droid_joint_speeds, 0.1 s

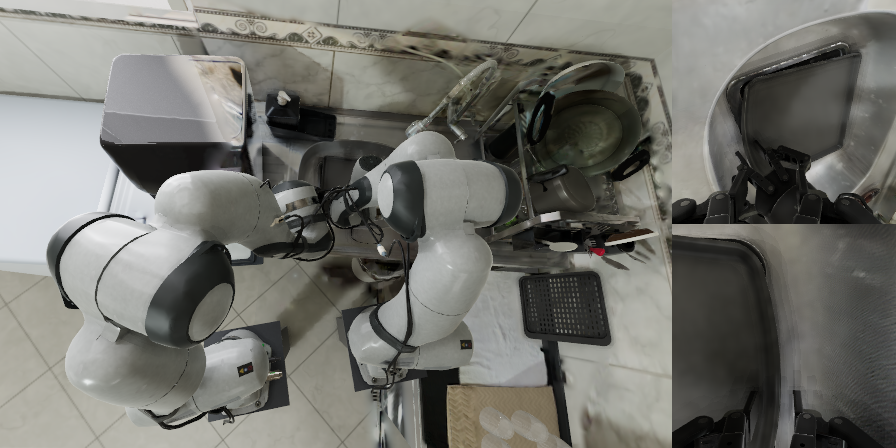R joints -12 31 8 -144 -10 166 105, 396 -218 -81, -15 3 -99, -97 18 15, 33. L joints 7 19 -43 -139 -129 169 31, 407 -107 64, 28 -57 -77, 84 -25 49, 45. Camera 97 -13 1014, 25 -12 -96, -16 -98 8

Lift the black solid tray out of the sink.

[-0.07, 0.03, 0.05, 0.05, -0.09, -0.08, 0.06, 1.00, 0.00, 0.00, 0.00, 0.00, 0.00, 0.00, 0.00, 0.50]
